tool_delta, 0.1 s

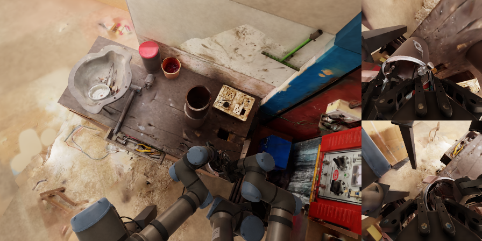R 215 1104 14, -42 90 -12, -39 -6 92, 25. L 194 1103 111, 43 90 12, -38 6 92, 25. Camera 1248, 0 97 26, 100 0 0

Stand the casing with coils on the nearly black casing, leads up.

R501502499499500500475 L493502494500498500475
